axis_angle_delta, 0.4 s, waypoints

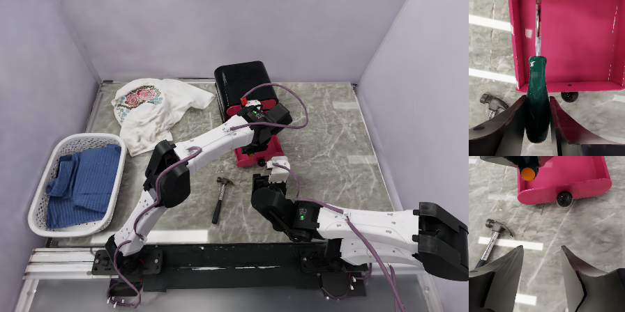R 209 -97 123, 91 15 -40, 13 -99 -7, 47. L 341 -60 121, 55 12 -83, 19 -98 -2, 27. Camera -123 9 860, 50 -2 -86, -2 -100 2

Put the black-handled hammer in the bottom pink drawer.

right position: -2.9 -1.7 0.5; rotation: -0.34 0.44 -0.83 16.2; gripper: 4.7
left position: 0.2 -0.4 -0.8; rotation: -0.24 0.88 -0.40 0.5; gripper: 0.0
